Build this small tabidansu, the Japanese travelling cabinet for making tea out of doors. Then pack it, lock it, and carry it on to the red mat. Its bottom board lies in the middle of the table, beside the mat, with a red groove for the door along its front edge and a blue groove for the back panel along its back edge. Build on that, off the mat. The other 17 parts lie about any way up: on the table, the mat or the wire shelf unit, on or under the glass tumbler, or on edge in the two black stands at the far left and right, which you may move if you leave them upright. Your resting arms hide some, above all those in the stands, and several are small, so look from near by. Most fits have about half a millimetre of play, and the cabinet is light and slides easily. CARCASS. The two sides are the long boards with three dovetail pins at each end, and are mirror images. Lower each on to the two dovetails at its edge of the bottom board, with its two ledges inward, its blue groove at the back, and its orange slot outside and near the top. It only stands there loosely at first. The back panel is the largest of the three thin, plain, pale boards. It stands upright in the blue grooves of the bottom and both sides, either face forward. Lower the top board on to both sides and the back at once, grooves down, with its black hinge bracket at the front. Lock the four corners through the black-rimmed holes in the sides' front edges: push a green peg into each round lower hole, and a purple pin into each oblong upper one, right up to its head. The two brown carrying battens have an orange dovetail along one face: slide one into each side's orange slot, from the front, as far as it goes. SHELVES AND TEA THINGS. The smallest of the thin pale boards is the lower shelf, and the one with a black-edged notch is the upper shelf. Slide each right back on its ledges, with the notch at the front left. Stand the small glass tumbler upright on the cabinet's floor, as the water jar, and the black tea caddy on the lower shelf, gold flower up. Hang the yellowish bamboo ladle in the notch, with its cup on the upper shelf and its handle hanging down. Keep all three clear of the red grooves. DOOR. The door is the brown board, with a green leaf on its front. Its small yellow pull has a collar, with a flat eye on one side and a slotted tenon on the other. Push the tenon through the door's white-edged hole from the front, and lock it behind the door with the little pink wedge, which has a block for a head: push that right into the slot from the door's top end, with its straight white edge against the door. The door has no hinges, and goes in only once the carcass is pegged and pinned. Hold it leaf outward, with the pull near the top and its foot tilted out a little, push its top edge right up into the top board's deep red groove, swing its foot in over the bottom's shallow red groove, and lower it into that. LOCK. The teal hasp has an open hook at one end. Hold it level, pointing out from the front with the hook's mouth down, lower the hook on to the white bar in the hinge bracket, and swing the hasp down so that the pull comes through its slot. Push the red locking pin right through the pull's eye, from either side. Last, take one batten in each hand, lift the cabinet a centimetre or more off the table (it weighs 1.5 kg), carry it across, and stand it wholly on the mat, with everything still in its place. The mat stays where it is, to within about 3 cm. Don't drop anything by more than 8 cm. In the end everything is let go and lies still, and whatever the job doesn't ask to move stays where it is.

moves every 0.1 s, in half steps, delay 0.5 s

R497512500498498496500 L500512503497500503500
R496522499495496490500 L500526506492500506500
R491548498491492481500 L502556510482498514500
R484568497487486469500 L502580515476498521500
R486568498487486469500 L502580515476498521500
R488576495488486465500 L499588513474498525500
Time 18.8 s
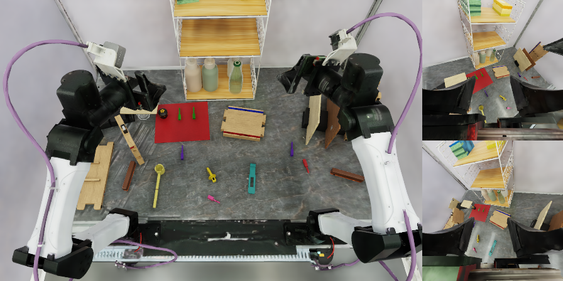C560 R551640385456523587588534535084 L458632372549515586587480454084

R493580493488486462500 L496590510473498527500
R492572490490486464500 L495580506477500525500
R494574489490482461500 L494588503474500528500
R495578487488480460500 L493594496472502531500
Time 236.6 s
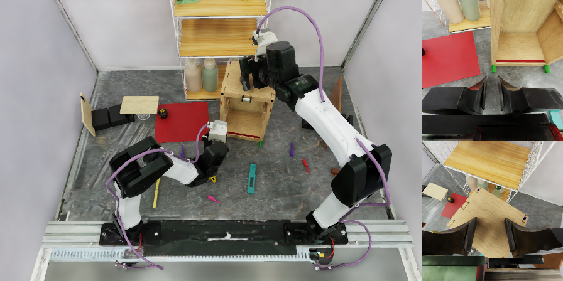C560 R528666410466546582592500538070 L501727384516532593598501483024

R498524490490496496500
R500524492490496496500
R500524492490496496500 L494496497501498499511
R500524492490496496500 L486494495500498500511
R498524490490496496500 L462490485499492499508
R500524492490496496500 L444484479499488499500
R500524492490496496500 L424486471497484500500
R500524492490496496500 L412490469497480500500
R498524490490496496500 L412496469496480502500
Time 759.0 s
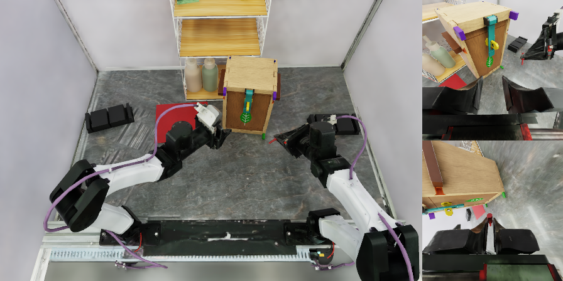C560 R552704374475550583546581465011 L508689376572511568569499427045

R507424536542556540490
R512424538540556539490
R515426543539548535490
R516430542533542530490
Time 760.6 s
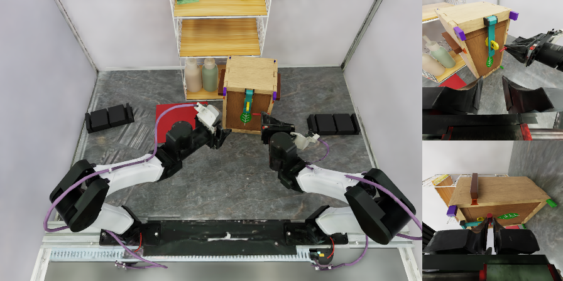C560 R541693389509514599503599486011 L508689376572511568569499427045

R509456508510508507490
R509456508510508507490
R509456508509508508490
R507462507507506507490
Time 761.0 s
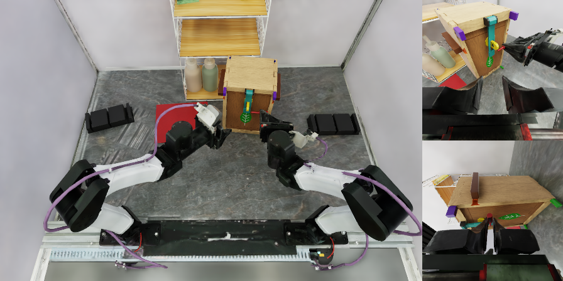C560 R540692390510513599503599486011 L508689376572511568569499427045

R507472501506504505490
R506488497
hold
R501506499
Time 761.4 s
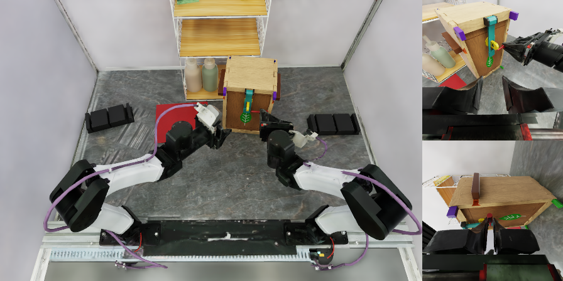C560 R541690391511512599501599488011 L508689376572511568569499427045

R500508500
R499508499
R499508499
R499508499
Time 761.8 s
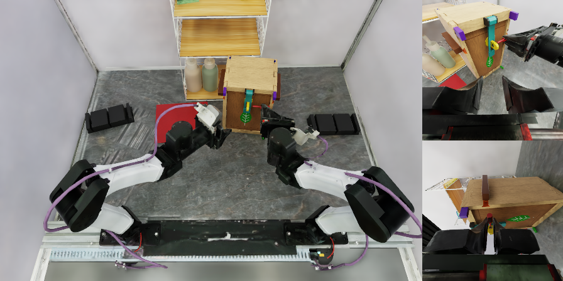C560 R541686391513508599498600492011 L508689376572511568569499427045

R499508499
R499506499
R499506499
R499504499
R499504499
R499504499
hold
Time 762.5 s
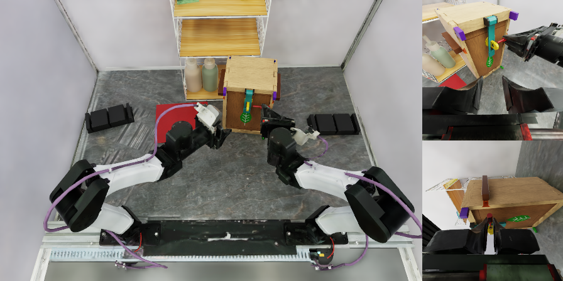C560 R541686391513509599498600491011 L508689376572511568569499427045

hold
R497502500
R494502500
R492502500
R492502500
R492502503
R490502505
R493502507
R495498509
R496494510
R496490513
R496490510
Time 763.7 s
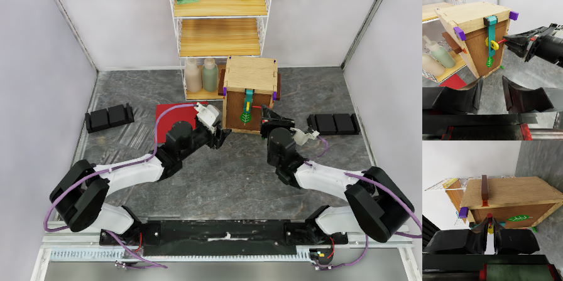C560 R541687391512509599499600491011 L508689376572511568569499427045

R493488507
R492484503
R493484502
R496484502
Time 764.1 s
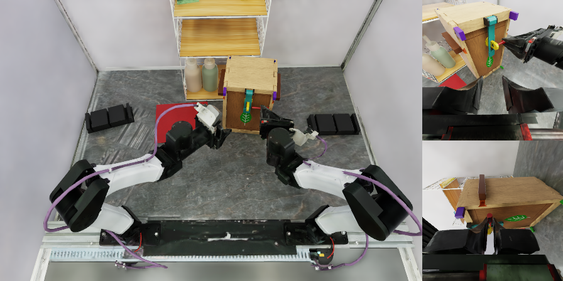C560 R541688391512511599500599489011 L508689376572511568569499427045

R496484499
R496484499
R497484500
R499484501
R499486501
R499484501
R499486501
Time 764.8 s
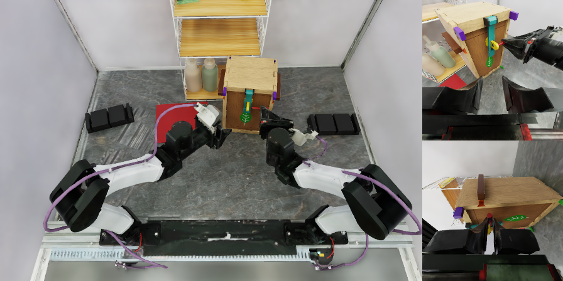C560 R540689391512511599500599489011 L508689376572511568569499427045

R500486503
R503488503
R501492501
R501496501
hold
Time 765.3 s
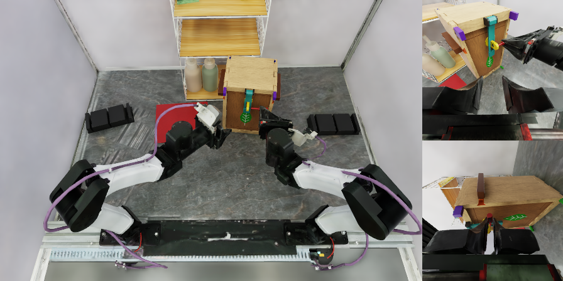C560 R540688391512511599500599489011 L508689376572511568569499427045

hold
hold
R499498501
hold
